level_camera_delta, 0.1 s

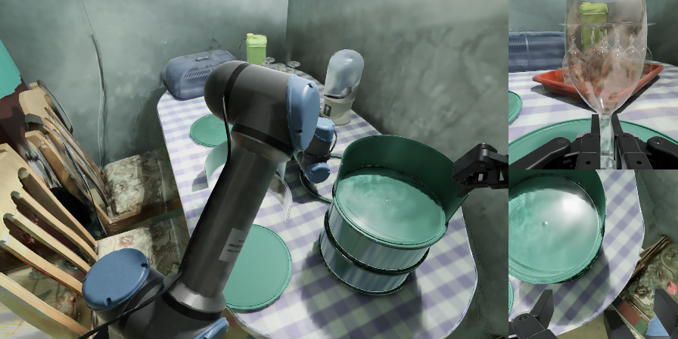R 341 308 264, 16 93 34, 90 0 -43, 87. L 134 646 943, -21 10 97, 98 0 21, 11. Camera 703, 0 68 73, 100 0 0

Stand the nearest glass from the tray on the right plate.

R500500500500500500501 L501506495499500500492
